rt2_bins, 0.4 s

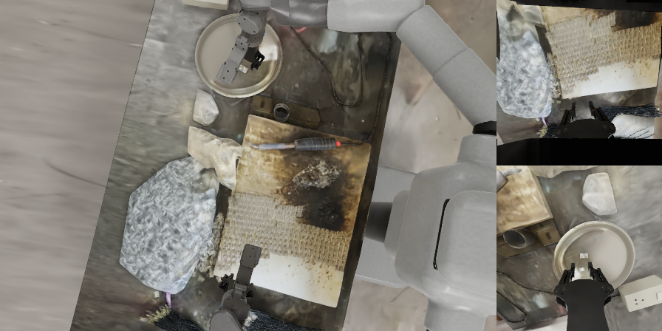R 532 -334 44, 4 17 -98, 97 -25 0, 32. L 405 250 104, -1 -17 -99, -100 7 -1, 32. Camera 432 45 1312, 2 -8 -100, -97 -25 0

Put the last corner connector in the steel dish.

0 125 128 144 128 128 128 141 128 128 128 128 128 128 139
